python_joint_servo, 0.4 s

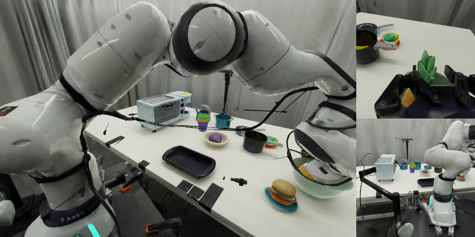R joints -26 51 -9 -82 97 132 51, 756 -348 114, 82 28 -49, 37 -92 9, 64. Camera 28 -379 468, 58 73 -37, 78 -62 0
arm.servo_j([-0.460, 0.888, -0.159, -1.433, 1.685, 2.311, 0.893])
arm.gripper.move(0.064)

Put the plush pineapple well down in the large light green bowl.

arm.servo_j([-0.461, 0.807, -0.176, -1.495, 1.656, 2.292, 0.921])
arm.gripper.move(0.065)
